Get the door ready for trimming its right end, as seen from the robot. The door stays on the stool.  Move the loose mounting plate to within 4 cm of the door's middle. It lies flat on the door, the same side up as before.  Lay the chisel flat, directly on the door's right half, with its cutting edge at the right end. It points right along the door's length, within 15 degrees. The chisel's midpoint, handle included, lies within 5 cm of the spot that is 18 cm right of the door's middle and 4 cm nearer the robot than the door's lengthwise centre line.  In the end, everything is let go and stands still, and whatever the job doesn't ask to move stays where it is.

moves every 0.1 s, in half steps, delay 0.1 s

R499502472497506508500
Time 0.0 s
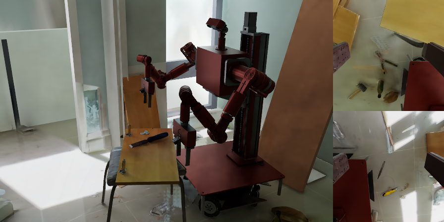C520 R466686792496600496464502593094e490660832 L518686594497600499464500593094e561660606

R496500447496514518500 L503502503
R496502411494520530493 L503502503
R495504385491526537493e504516431
R494502375492528540492e503512416
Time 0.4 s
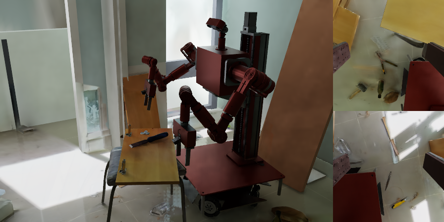C520 R466688778480598494476501597090e492663823 L518686594497600499464500593094e561660606

R496504375496526539494
R494502375498528540493
R497502373498528540494
R498506378502526541493
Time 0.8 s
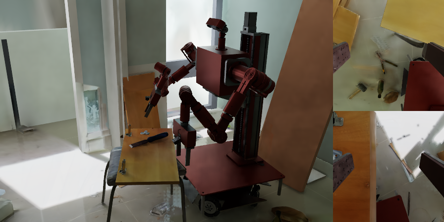C520 R466689751452588499498500600080e495665801 L518686594497600499464500593094e561660606

R497510380505526540494
R497520416503518527500
R501530449502508513500
R496518482502506507500
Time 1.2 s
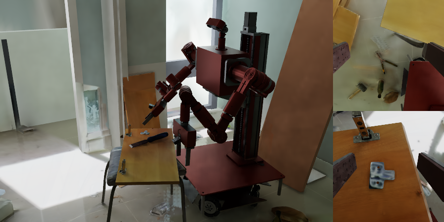C520 R465693729433574510514500599075e502664781 L518686594497600499464500593094e561660606

R498502495
R496496501
R495498502
R495498502
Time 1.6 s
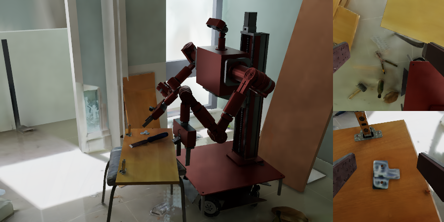C520 R466695727432572511516500599074e504664779 L518686594497600499464500593094e561660606

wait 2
R497514501
R496530499
R494542498
R496548499
R497538501
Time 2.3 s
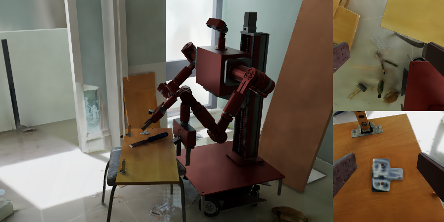C520 R464701727432572511516500599074e506666781 L518686594497600499464500593094e561660606

R499526502e522516510
R500518500e521516506
R500512500
R500504500
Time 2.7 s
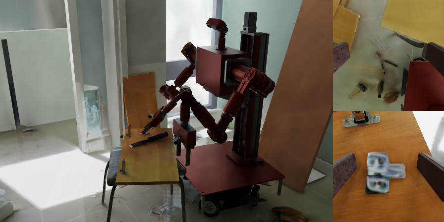C520 R464707727432572512516500599074e509669783 L518686594497600499464500593094e561660606

hold
hold
hold
R503504499500498500460
R505506498500498500460
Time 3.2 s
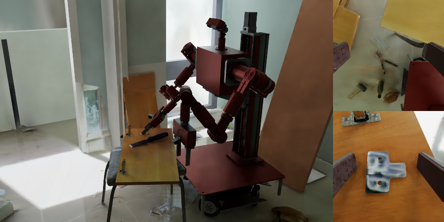C520 R464707727432572511516500599066e509669783 L518686594497600499464500593094e561660606

R503504499500500500470
R503500499500500500482
R500500500500500500482
R500500500500500500482
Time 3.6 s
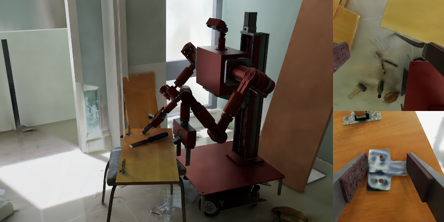C520 R464707727431572511516500599047e510669783 L518686594497600499464500593094e561660606

R500482500
R500464500
R500442500
R500426500
R499444497
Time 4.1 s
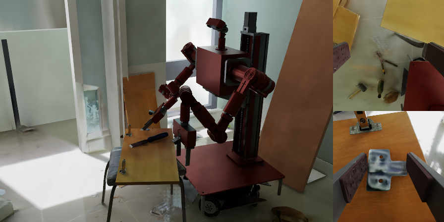C520 R465699727432572511515499599047e508667781 L518686594497600499464500593094e561660606

R499470497
R500486500
hold
hold
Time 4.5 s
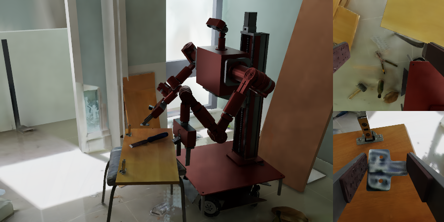C520 R465693727432572511515500599047e505664778 L518686594497600499464500593094e561660606

hold
R502492477500492500490
R504484455500482500490
R508488420500468500490
R512496391500456500490
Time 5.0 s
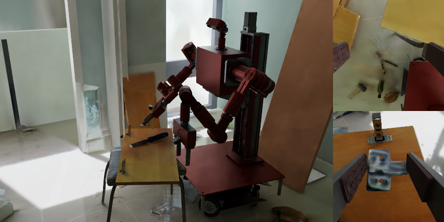C520 R465691720431572504506499600047e505663776 L518686594497600499464500593094e561660606

R515500378500452500490
R513500375498452499490
R515498378498452499490
R514498380500452500490e509486476
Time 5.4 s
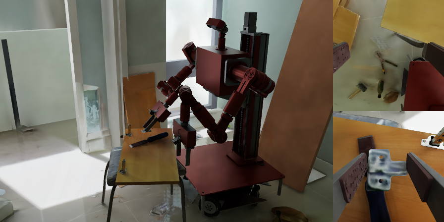C520 R468691694434573479470500595047e505659771 L518686594497600499464500593094e561660606

R513512388500456500490e515490478
R513522394498460499490
R508538424500470500490
R506552453500482500490
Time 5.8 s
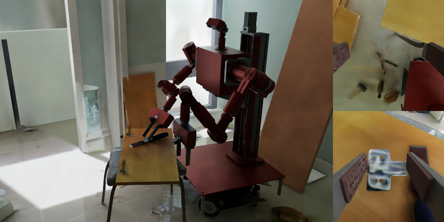C520 R470694670444572459441500581047e507657767 L518686594497600499464500593094e561660606

R504556478500490500490e527520501
R503556492e530524505
R503540499
R501522498
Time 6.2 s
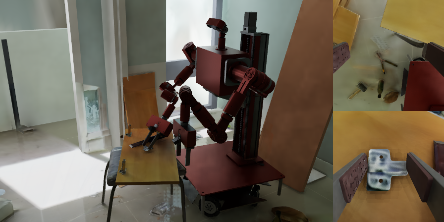C520 R471705666447572456436500577047e510659767 L518686594497600499464500593094e561660606

R500510500500500500518
R500506500500500500518
R500504500500500500509
hold
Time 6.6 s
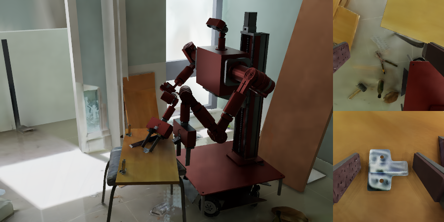C520 R471707666447572455435500576064e511660767 L518686594497600499464500593094e561660606

hold
hold
R500478500
R500458500
R500430506503502497500
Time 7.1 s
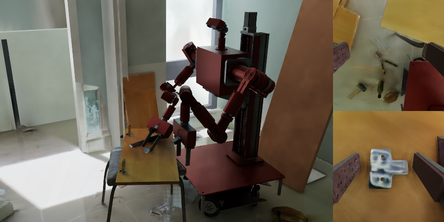C520 R471705666447572456436500576064e510659766 L518686594497600499464500593094e561660606

R502410513505502493500
R507432551518510475500
R510460589532518458500
R513484600535520451500
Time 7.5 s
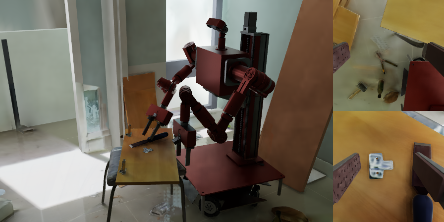C520 R472690674456583467440500580064e505651763 L518686594497600499464500593094e561660606

R513496598533518450500
R509502569522514463500
R506508547515510476500
R501504522506504489500
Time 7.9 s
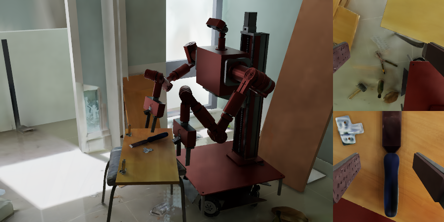C520 R475690692482598489450500587064e500642759 L518686594497600499464500593094e561660606

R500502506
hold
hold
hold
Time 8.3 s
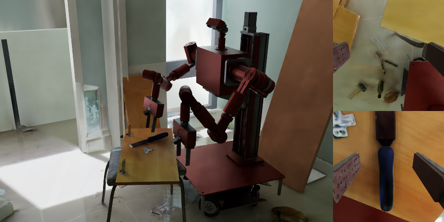C520 R475690694485598492451500587064e499642760 L518686594497600499464500593094e561660606

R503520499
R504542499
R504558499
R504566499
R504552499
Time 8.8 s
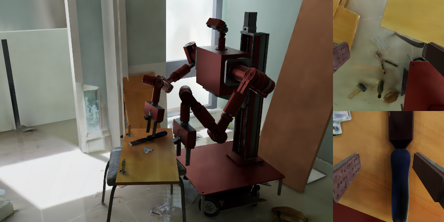C520 R476699693485598491451500587064e501646761 L518686594497600499464500593094e561660606

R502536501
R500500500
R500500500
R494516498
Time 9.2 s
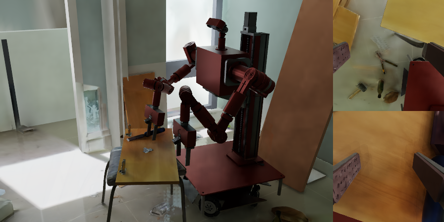C520 R476703693485598491451500587064e502648762 L518686594497600499464500593094e561660606

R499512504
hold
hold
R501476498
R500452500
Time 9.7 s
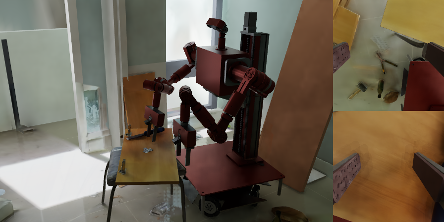C520 R476704693485599492451500587064e502648762 L518686594497600499464500593094e561660606

R492432523
R485420546
R473450575500502500500
R469488597500504500500
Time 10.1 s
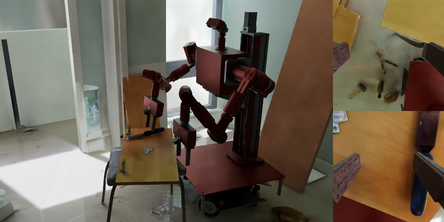C520 R474689700485598491451500587064e497646764 L518686594497600499464500593094e561660606

R474506578
R481512553
R492508527
R498502506
